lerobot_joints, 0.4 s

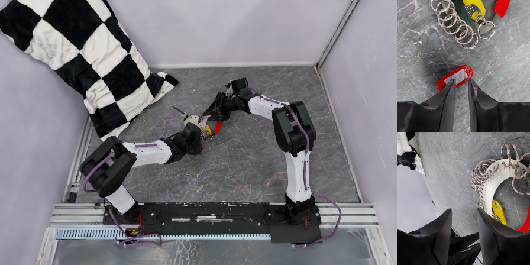R joints 22 125 84 -9 -39 53, 412 5 60, 22 78 -58, -18 -56 -81, 33. L joints -45 94 42 5 -11 -33, 279 47 23, 61 -33 -72, -22 -94 25, 14. Camera -167 14 956, 48 3 -88, 1 -100 -3
{"right_j1.pos": 21.8, "right_j2.pos": 125.0, "right_j3.pos": 83.6, "right_j4.pos": -9.0, "right_j5.pos": -39.1, "right_j6.pos": 53.3, "right_grip.pos": 38, "left_j1.pos": -44.7, "left_j2.pos": 94.0, "left_j3.pos": 41.8, "left_j4.pos": 5.0, "left_j5.pos": -11.5, "left_j6.pos": -32.7, "left_grip.pos": 17}

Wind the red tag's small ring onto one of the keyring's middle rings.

{"right_j1.pos": 21.8, "right_j2.pos": 125.0, "right_j3.pos": 83.6, "right_j4.pos": -9.0, "right_j5.pos": -39.1, "right_j6.pos": 53.3, "right_grip.pos": 38, "left_j1.pos": -46.2, "left_j2.pos": 95.5, "left_j3.pos": 43.6, "left_j4.pos": 3.6, "left_j5.pos": -14.2, "left_j6.pos": -35.5, "left_grip.pos": 16}
